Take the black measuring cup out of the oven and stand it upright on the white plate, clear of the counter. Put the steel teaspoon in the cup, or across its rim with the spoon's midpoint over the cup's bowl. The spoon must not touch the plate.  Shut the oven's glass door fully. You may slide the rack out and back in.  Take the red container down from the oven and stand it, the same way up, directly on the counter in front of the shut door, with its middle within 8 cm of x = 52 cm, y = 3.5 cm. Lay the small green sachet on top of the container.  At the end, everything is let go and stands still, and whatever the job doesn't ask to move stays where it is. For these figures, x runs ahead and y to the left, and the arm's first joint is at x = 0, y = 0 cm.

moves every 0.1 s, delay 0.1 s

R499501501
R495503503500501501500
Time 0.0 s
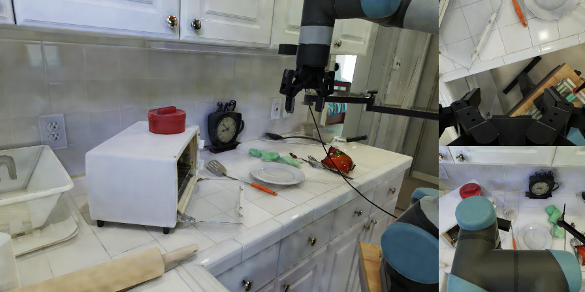C518 R556531426500600501592500539085

R489506507501502502500
R483509511501503504500
R478513514501504505500
R473516517500504506500
R469520520501505507500
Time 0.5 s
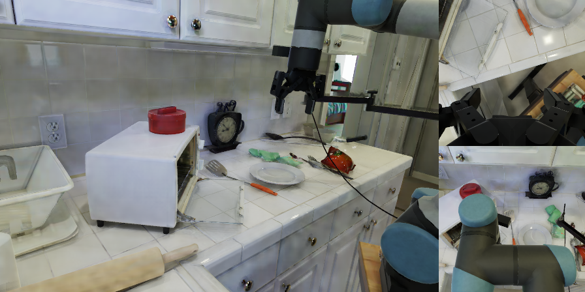C518 R548534432493600503594505535085

R466522522501506508500
R463525523501507510500
R460527524500507510500
R459529524500507511500
R458530524500508512500
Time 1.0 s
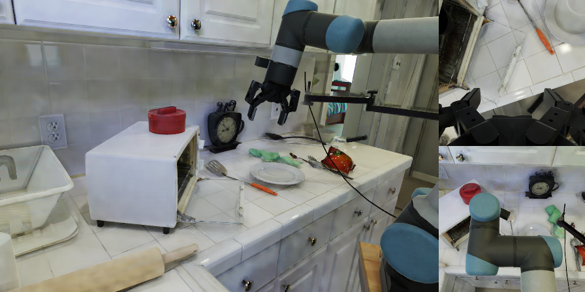C518 R531544443478597507595519526085

R458531523500508513500
R459532522500508513500
R460533520499507513500
R462533517499507514500
R463532515498507514500
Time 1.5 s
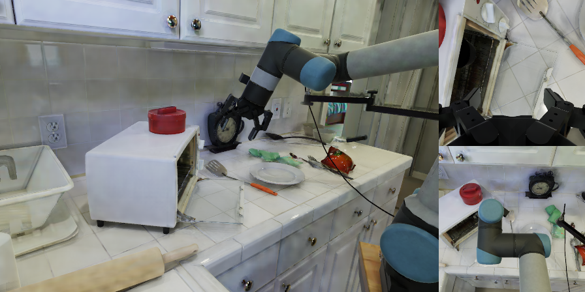C518 R512557453459590511591540515085

R467531512498507514500
R469530509498506514500
R473530505498505515500
R475529502497504515500
R479527498497504514500
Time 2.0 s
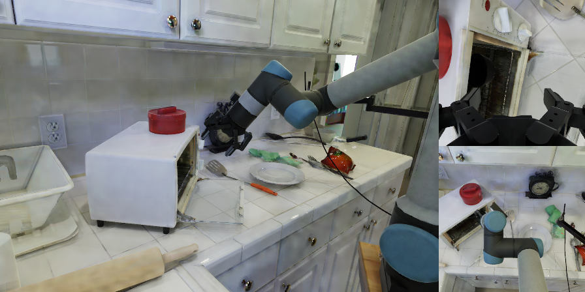C518 R498568457441580514581558507085

R482525496497503514500
R486523493497503513500
R489521490496502513500
R492519488496502512500
R494517486496501512500
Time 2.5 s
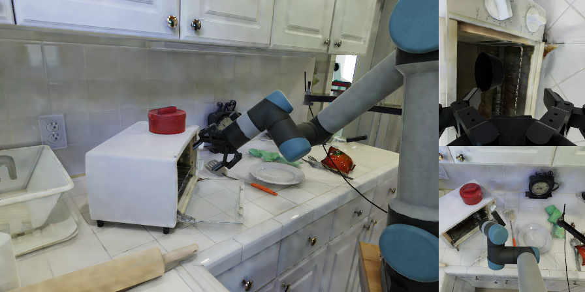C518 R491577455425565514566575501085

R497515485497501511500
R499513484497500510500
R501512484497500508500
R502510483496499508500
R503509484497500507500
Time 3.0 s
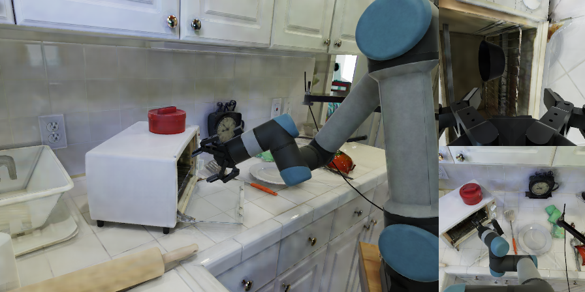C518 R489582448415551512551586498085

R503507485497500506500
R503506487498500505500
R503505489498499504500
R503505491498499503500
R502504494
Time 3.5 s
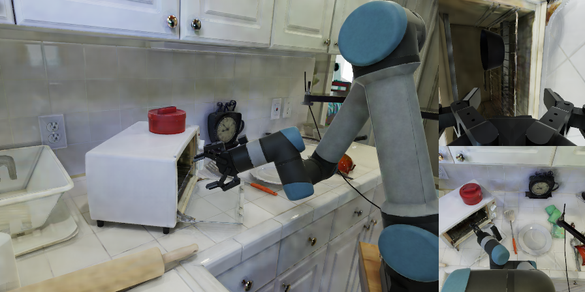C518 R490583443411544510544590496085

R502504497
R502503499
R502503499
R501502499
R501502499
R501502499
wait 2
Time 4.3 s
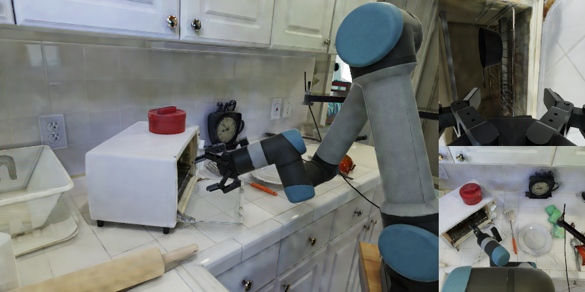C518 R490584442411544509543590495085

hold
hold
R496503500500500500460
R491505501500500500460
R487506501500500500460
R486506501500500500460
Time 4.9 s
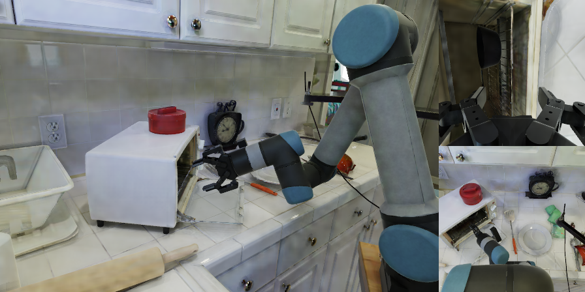C518 R488585442411544509544590495063

R486506501501500500467
R486506501501500500479
R486506501500500500492
R485506501
R486505501
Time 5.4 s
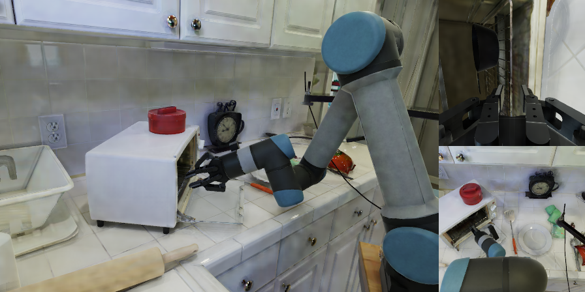C518 R483589443411544510544590495023

R486505501
R491503501501500500476
R494501500501500501476
R498499500501499501477
R498500499500499500490
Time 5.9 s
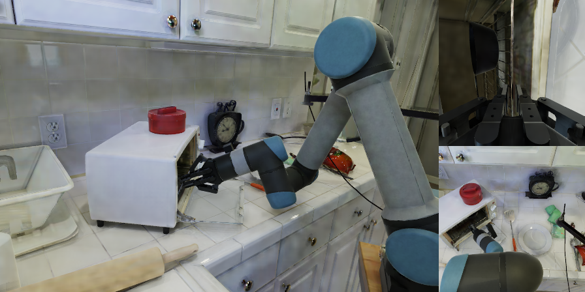C518 R479590444411544510544590495008

R500500500500500500492
R500500500500500500492
R501500500500500500492
hold
hold
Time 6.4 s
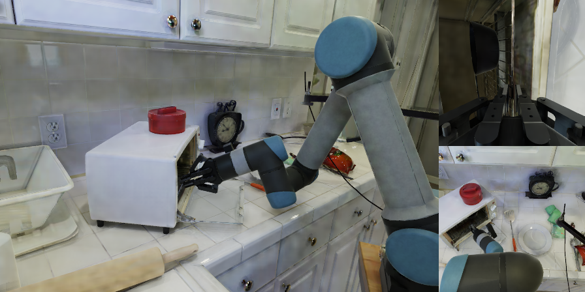C518 R479590444411544510544590495008

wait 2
R502498500
R504495499
R510496499
R513497498
R516498498
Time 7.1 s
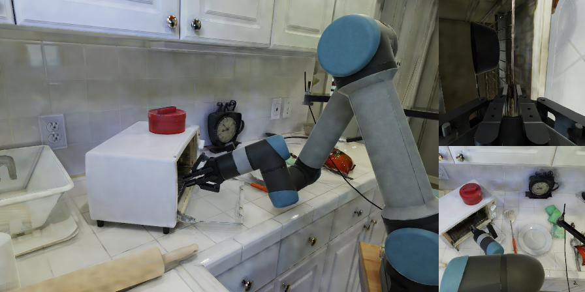C518 R482589443411544510544590495008

R516498498
R516498498
R516498498
R516498498
R516498498
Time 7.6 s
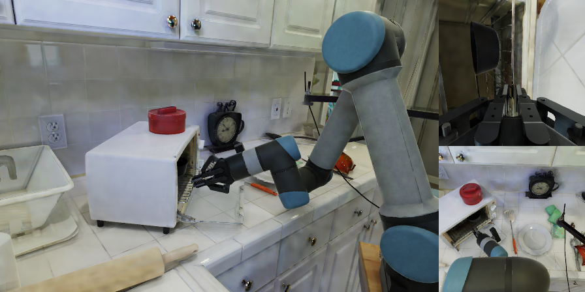C518 R488589442411544510544590495008

R516498498
R516498498
R516499499
R515499499
R509500499500500500516
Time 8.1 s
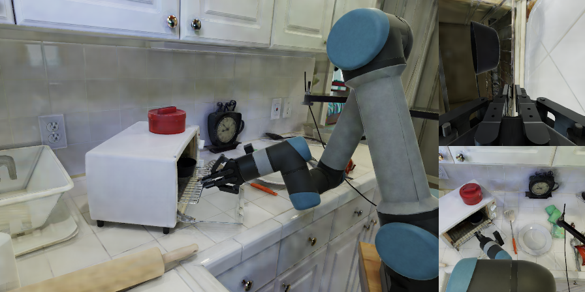C518 R495589442411544510544590495008

R504500499500500500516
R501500500500500500516
R501500500500500500508
R505498500
R508495499
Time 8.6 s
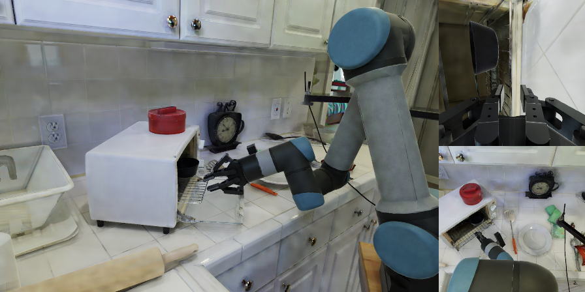C518 R497589442411544509544590495024

R508496499
R507494499
R508492500
R508488500
R505486500
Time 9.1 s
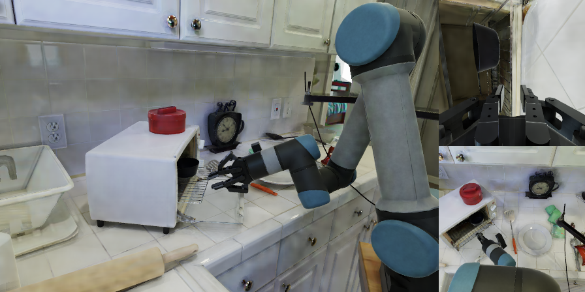C518 R501587441411544509544590495024

R503485500
R503484500
R503485500
R503486500
R502491500
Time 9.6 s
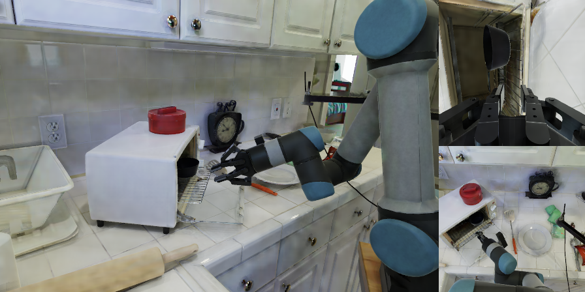C518 R502581441411544509544590495024

R501495500
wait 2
R499499502502500500500
R497500506505499498500
R493501513510498494500
R489502518516496491500
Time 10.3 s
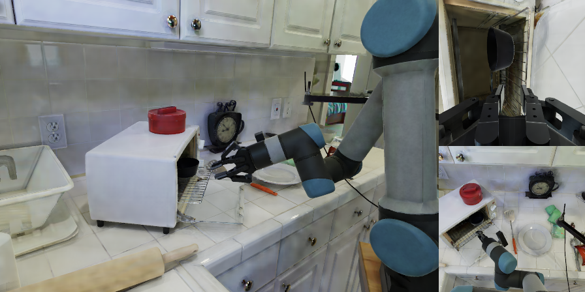C518 R502580442412546511546589498024

R486500522521495488500
R485499524524493486500
R484496525526492483500
R484493525527490482500
R486489522527489481500
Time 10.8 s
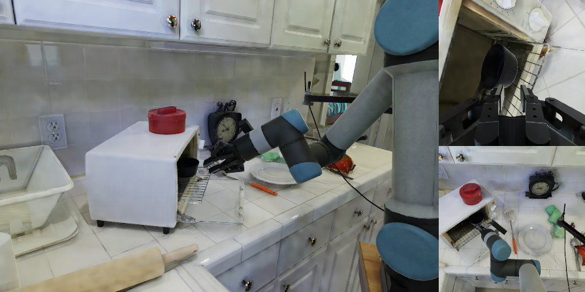C518 R496580453422559520562572531024

R488487519526488480500
R490485516524488481500
R492484513521489482500
R494484510517490485500
R496486506514492488500
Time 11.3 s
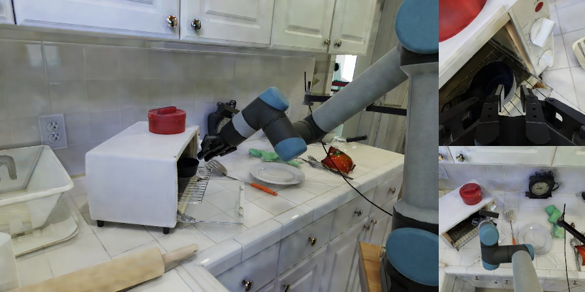C518 R492575461437571532570534563024

R497490503509494493500
R498494501504497497500
R498496500
R498497500
R499497500
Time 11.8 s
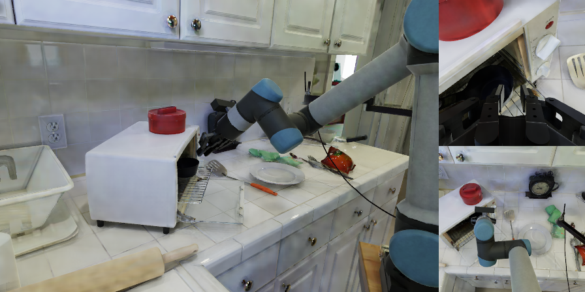C518 R491573462441573535568521570024

R499497500
R499498499
hold
hold
hold
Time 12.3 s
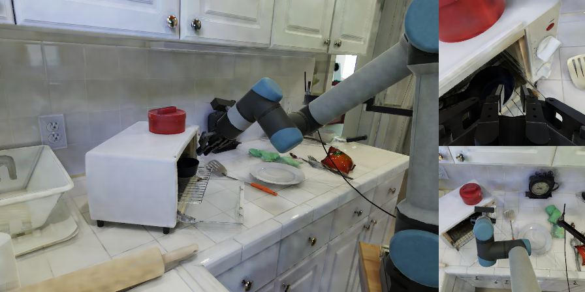C518 R491572462441573535568521570024

hold
R498504501
R496508503
R494512504
R493512504
R493513504
R493513504
R492513504
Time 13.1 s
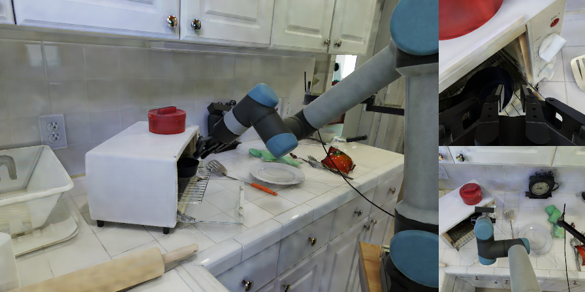C518 R488576464441573535568521571024

R492512504
R492511505
R492511505
R494508503500501500476
R497506501500501500476
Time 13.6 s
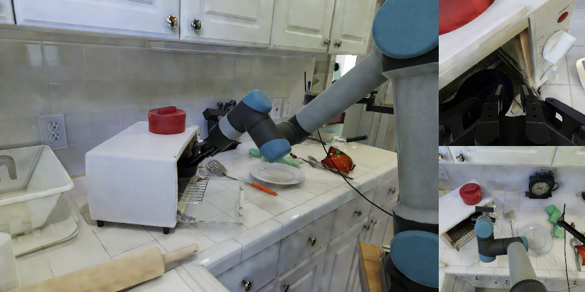C518 R485581466441573535568521570023

R500503500500500500477
R500503500500500500490
R501498500500500499495
R503494500499500499495
R507493499499500500495
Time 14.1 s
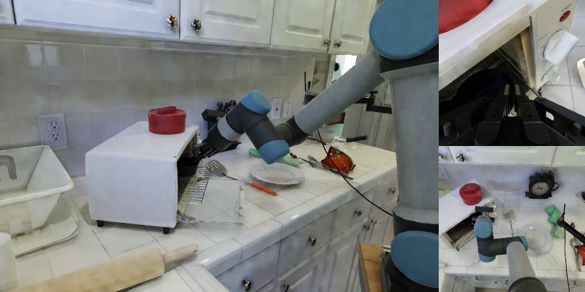C518 R485581466441573536568521570005

R510495499
R509499499
R509498500
R509499500
R510498500
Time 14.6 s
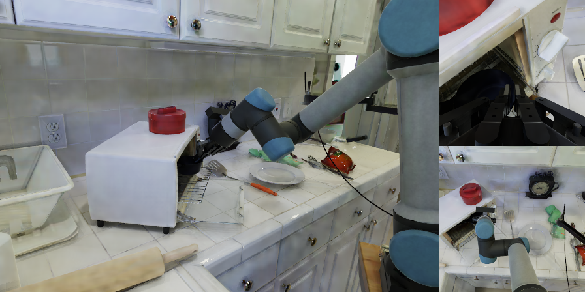C518 R488579466441573535568521570005

R511497500
R512494499
R512492499
R511491499
R511491500
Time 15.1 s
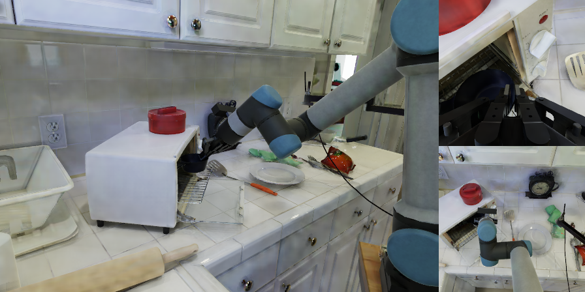C518 R492576465441573535568521570005

R511492500
R508496500
R504499500
R502501500
R502501500
